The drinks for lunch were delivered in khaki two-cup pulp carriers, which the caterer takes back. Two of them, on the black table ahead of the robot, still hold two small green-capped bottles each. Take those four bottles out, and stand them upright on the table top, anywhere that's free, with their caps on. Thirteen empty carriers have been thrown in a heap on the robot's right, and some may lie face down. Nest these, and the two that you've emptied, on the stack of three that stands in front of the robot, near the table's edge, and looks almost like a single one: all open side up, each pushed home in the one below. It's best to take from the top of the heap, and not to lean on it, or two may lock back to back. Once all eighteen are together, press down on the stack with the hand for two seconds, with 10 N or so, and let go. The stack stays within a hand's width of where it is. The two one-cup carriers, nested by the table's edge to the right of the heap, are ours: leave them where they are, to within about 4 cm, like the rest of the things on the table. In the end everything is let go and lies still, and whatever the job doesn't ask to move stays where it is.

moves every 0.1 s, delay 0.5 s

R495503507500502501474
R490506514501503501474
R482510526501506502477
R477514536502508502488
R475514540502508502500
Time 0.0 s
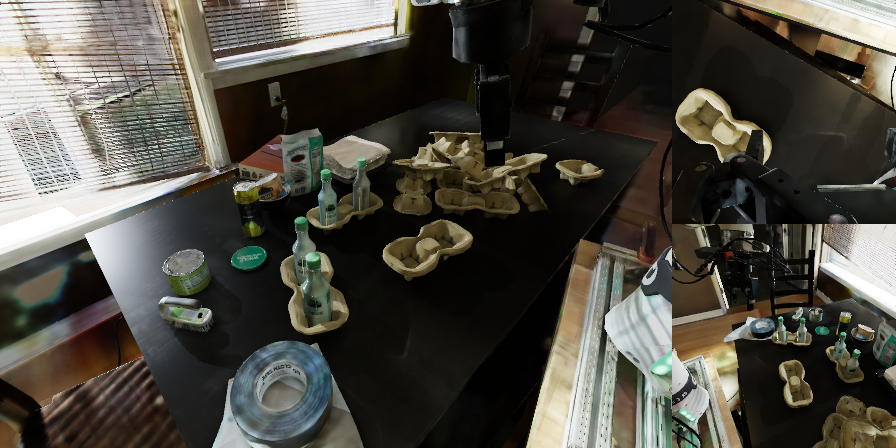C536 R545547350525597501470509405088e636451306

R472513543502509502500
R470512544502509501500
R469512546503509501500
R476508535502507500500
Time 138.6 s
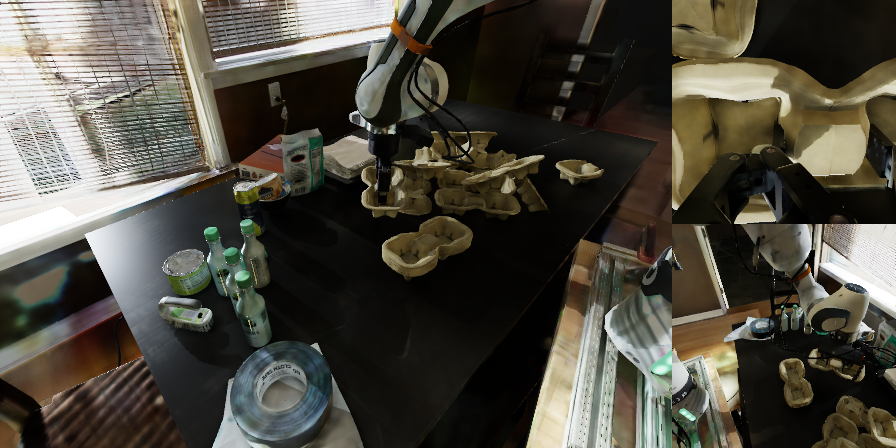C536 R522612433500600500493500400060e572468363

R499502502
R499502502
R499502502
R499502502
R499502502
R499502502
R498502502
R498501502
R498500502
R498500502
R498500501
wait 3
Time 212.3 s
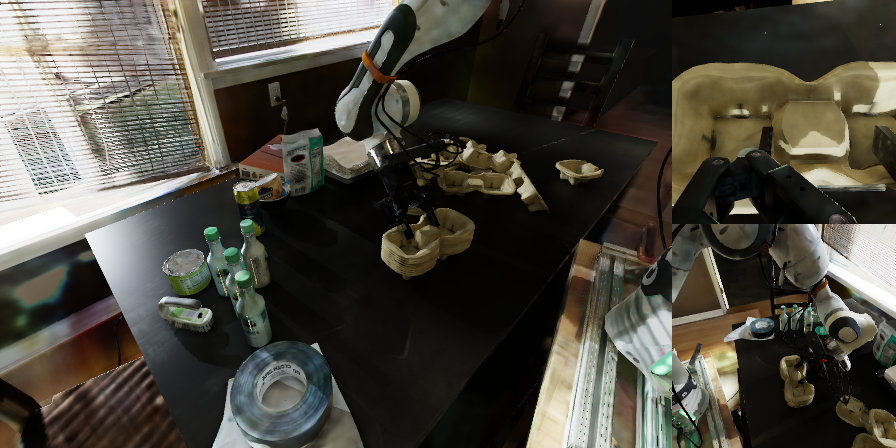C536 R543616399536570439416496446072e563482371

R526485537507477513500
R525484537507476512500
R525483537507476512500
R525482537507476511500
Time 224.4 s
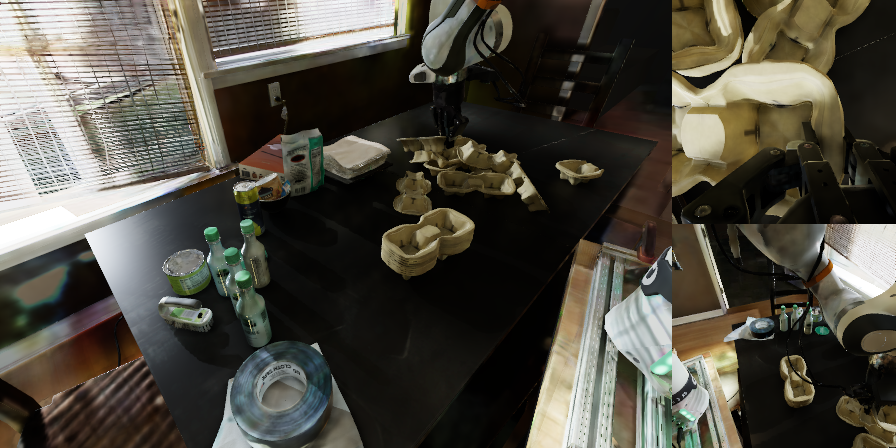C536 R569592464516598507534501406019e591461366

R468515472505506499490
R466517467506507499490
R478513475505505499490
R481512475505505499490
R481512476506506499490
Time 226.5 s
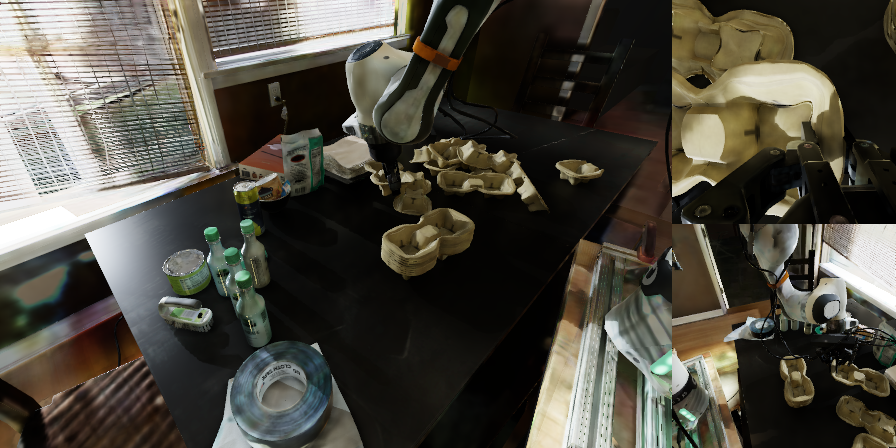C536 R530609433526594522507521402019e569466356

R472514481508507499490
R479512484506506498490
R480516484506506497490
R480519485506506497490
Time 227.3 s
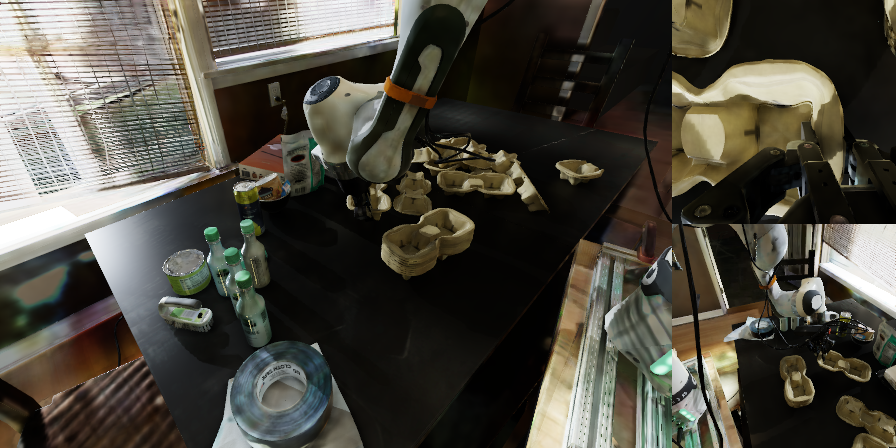C536 R512617417527592529495531405019e557472348

R503526506
R501517505501500500534
R500509505500500500534
R500502504500500500533
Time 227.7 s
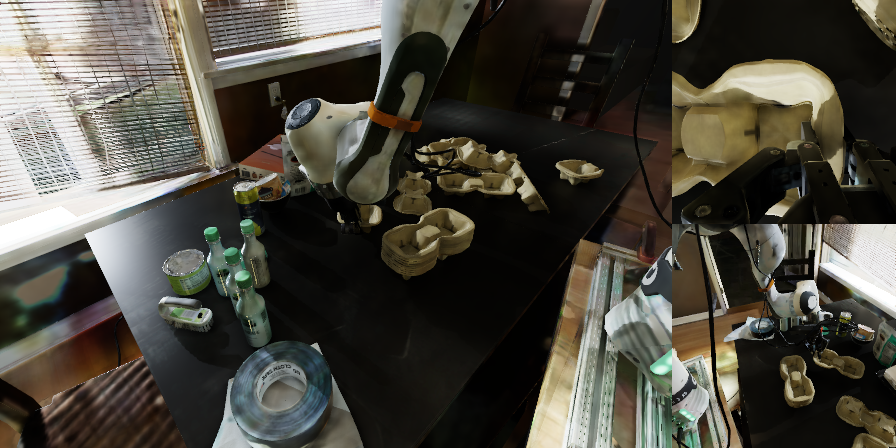C536 R507624413530590531491535407019e551478346

R500499504500500501523
R501498503500500500513
R503499502
R499488497
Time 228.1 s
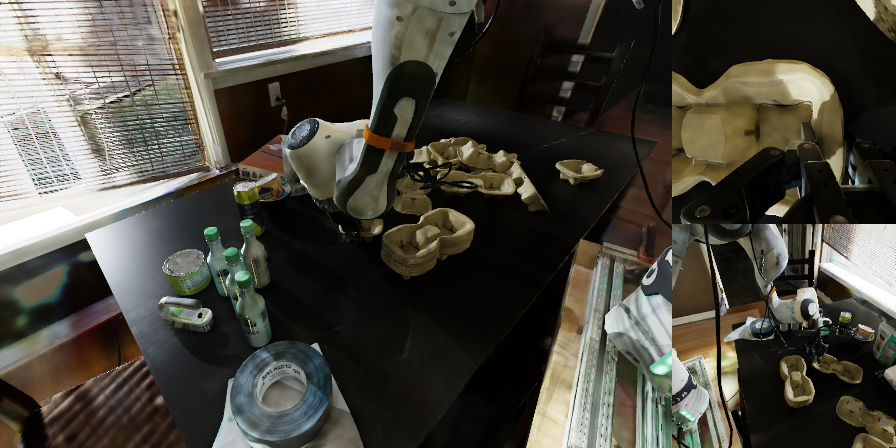C536 R508631413531590532491536407029e548482347

R494476492
R488459485
R485443479
R486440476
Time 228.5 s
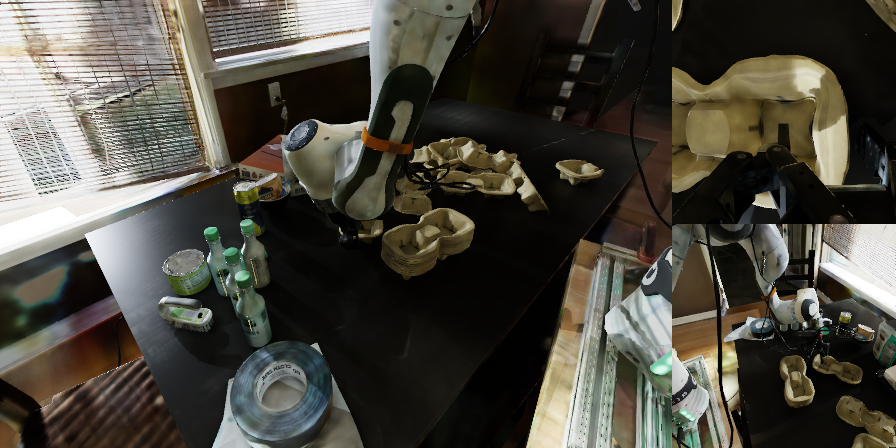C536 R507630414531589532491536407052e548482347

R490444475
R498462479497501499500
R505480483497501499500
R510492486496501499500
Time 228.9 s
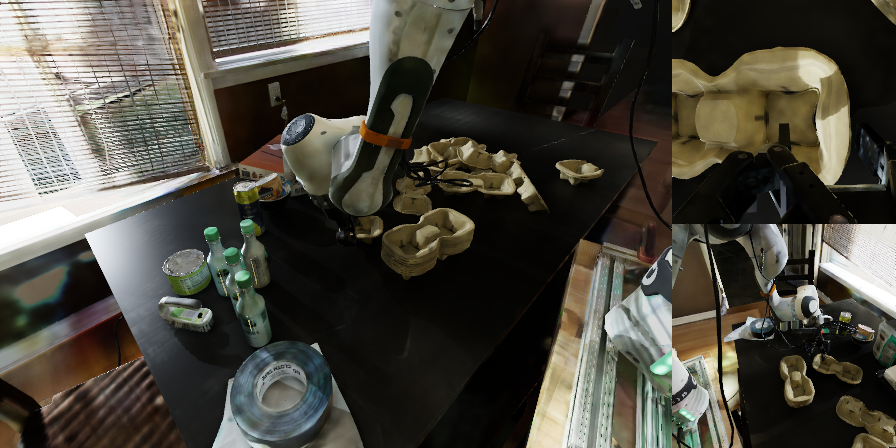C536 R504624413530589533491537408052e550479345

R511498487496501498500
R510498488496501498500
R509497489497501499500
R507497490497501499500
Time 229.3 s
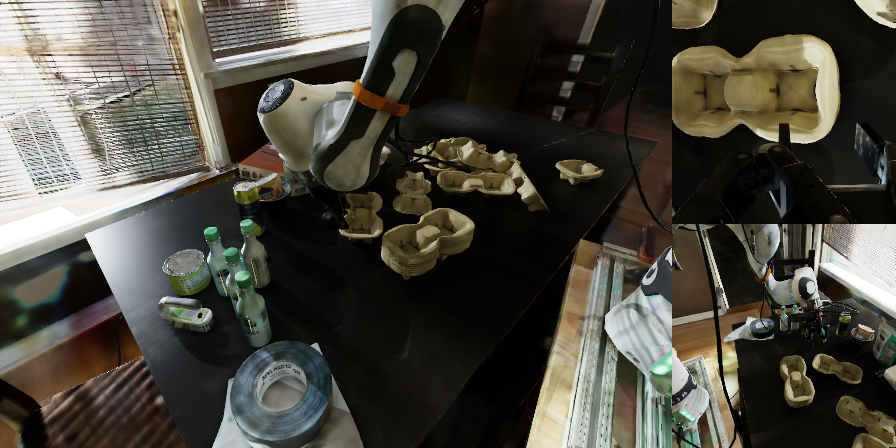C536 R498611410529589535491539408052e553473342

R505496492
R503496495
R501497498
hold
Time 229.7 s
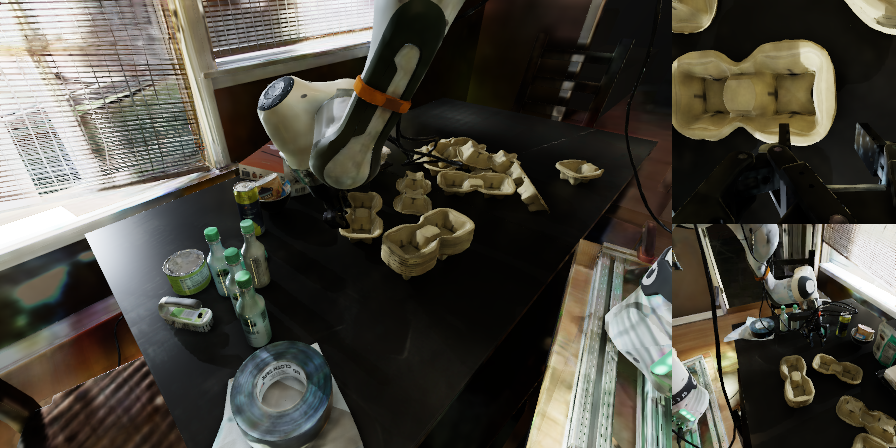C536 R499611409530589534491538408052e554472342

hold
R499502501
R499502501
R499502502
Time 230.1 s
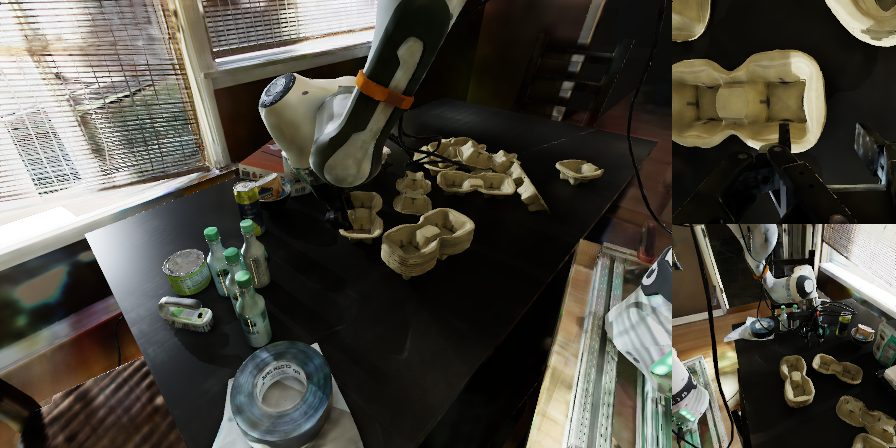C536 R501610407531590532490536407052e555471341

R499502501
R499502501
R499502501
R499502502
R499502501
R499502501
R499502502
R499502502
R499501502
R498501501
R498500501
R497500501
R500503511497499503525
R503505520494499506525
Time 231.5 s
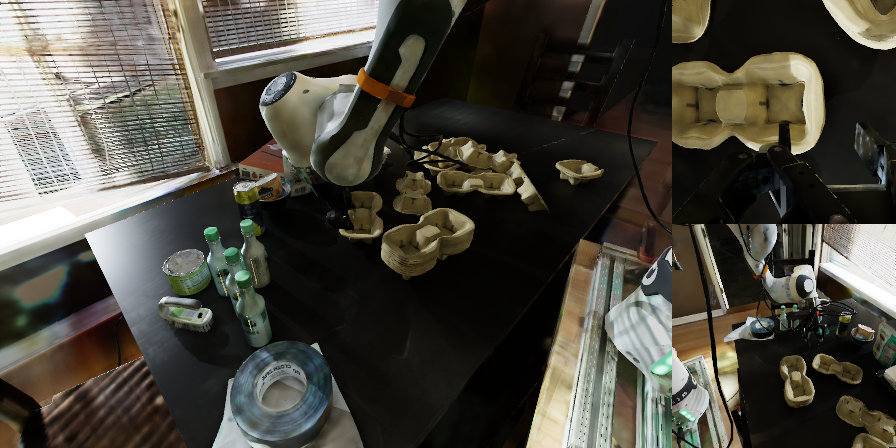C536 R501610407531590531491536407052e556471341

R507509533490498510522
R510511542488497512512
R510511539489497512500
R510511539488497512500
R507512537487496513500
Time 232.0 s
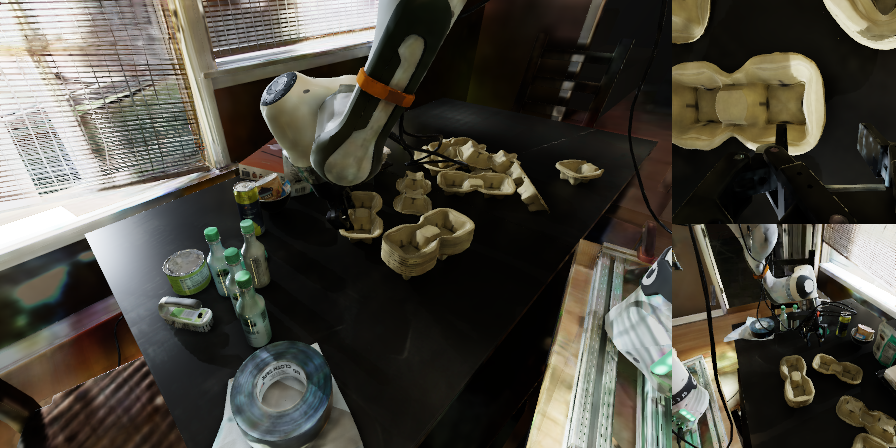C536 R502611408530591529490534406065e556471344

R504511532489496512500
R503514535488496514500
R503517535487496515500
R501526530491496512500
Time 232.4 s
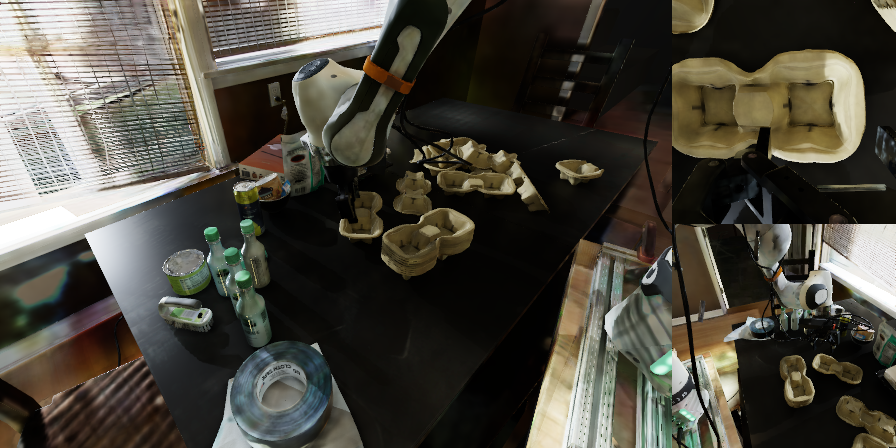C536 R505613419521596519488522403078e560471352

R500535526495497508500
R496539515499498504500
R491540505
R489535501
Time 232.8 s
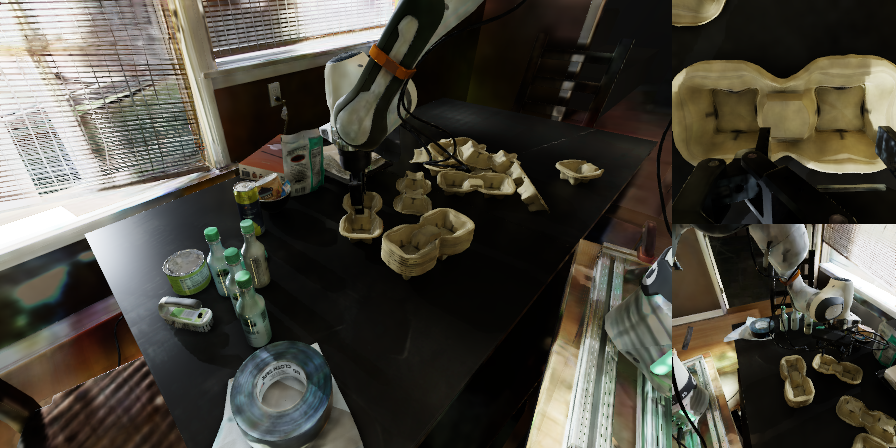C536 R509617430507600504489504401078e566475365

R490528501
R493517503
R494509504
R495503504
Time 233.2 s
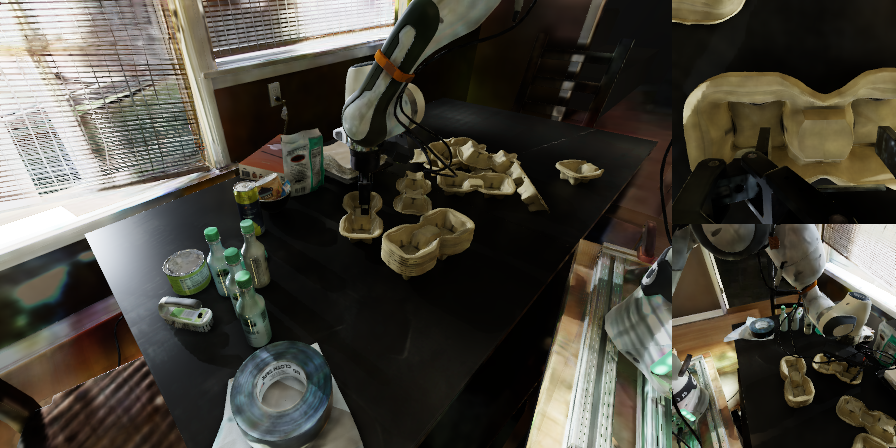C536 R512626437501600499489499401078e568481374

R495500504
R496500503502499501460
R497500502502499501460
R498501501501499500460
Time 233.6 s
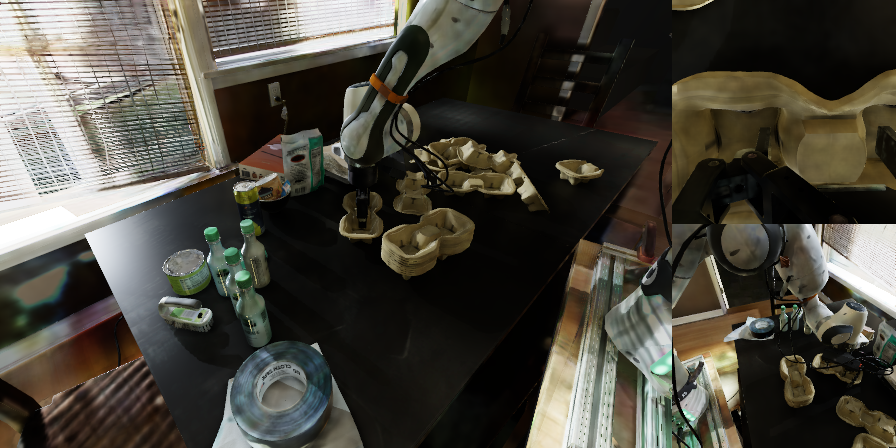C536 R510634436501600498490498401078e566486376

R499501500501499500460
R500501501501499500460
R501501501501500500460
R501494501501500500460
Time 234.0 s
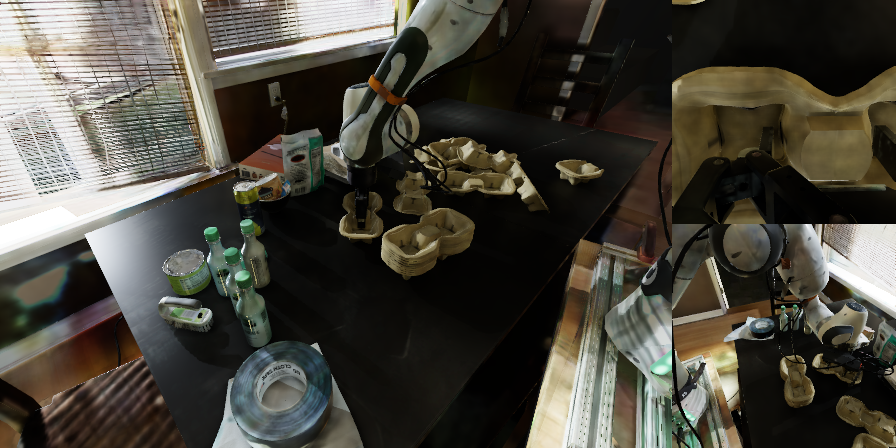C536 R510633437500600499490499400063e566486376

R501486501
R502474501
R503463499
R504454498
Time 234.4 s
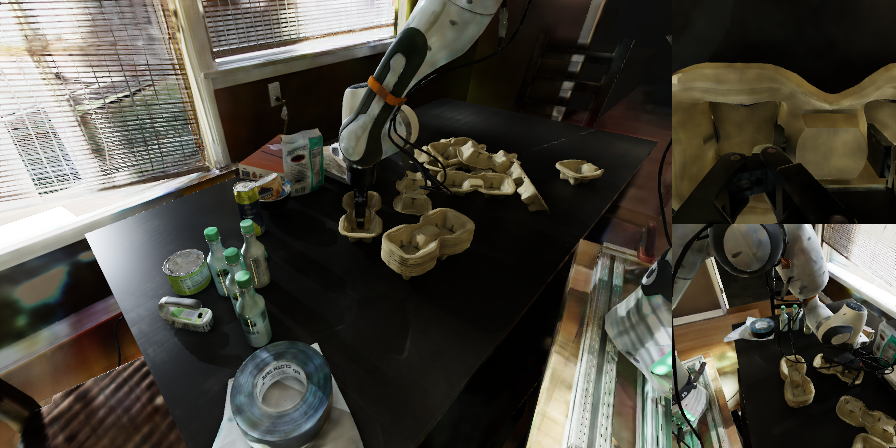C536 R509633437500600499491499400059e565486376

R508450494
R511450490498500497490
R513452488497500497490
R514464488497500497490
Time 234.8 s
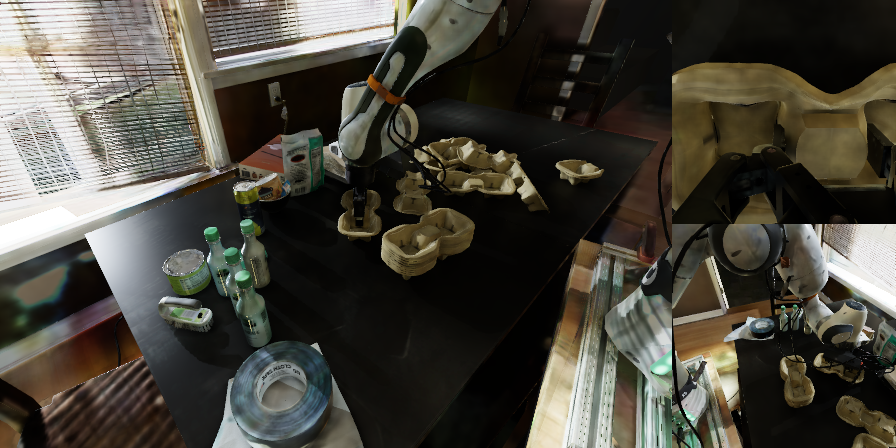C536 R508632438499600500491500400059e566485376

R514477488498500498490
R514487488498500498490
R513493488498500498490
R512493490498500498490
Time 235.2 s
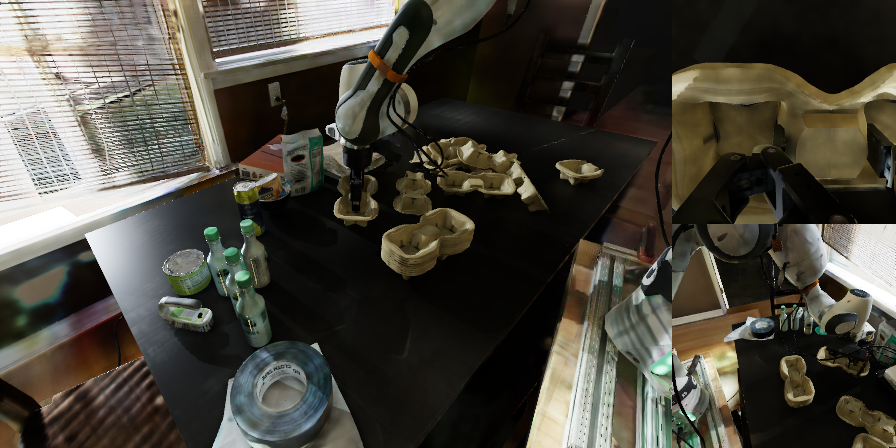C536 R506620440498600502491502400059e568480373

R511492491
R509491493
R507492495
R505494497
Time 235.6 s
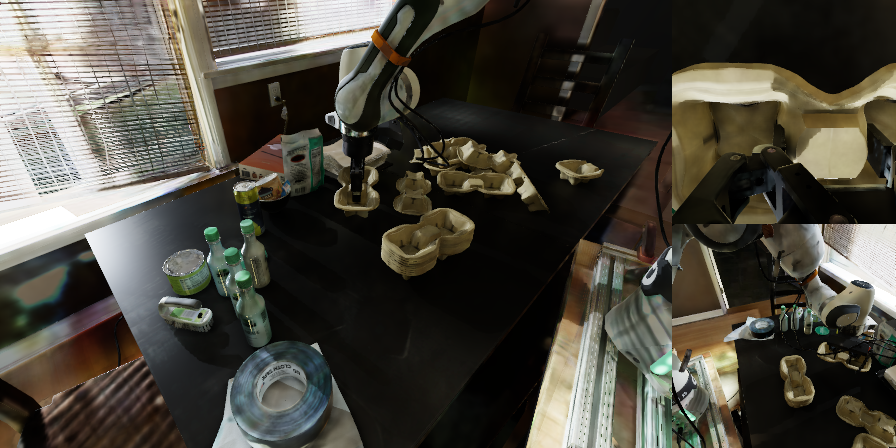C536 R507615439498600502491501400059e570476370

R503498499
hold
R500503501
R499503501
